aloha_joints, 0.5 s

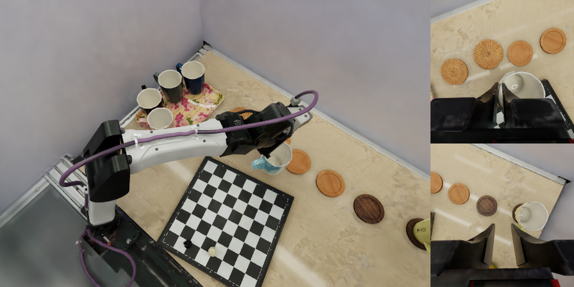R joints -16 118 113 -46 -28 -31, 515 -387 190, 65 30 -70, 42 -91 0, 34. L joints -31 116 96 -25 -8 -7, 471 51 137, 67 -23 -70, -33 -94 -1, 8. Camera 142 -1 762, 32 27 -91, 62 -78 -1
[-0.535, 2.031, 1.682, -0.442, -0.146, -0.128, 0.09, -0.287, 2.067, 1.978, -0.810, -0.489, -0.547, 0.38]

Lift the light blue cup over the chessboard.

[-0.534, 2.049, 1.571, -0.315, -0.130, -0.103, 0.00, -0.281, 2.062, 1.970, -0.805, -0.486, -0.543, 0.39]
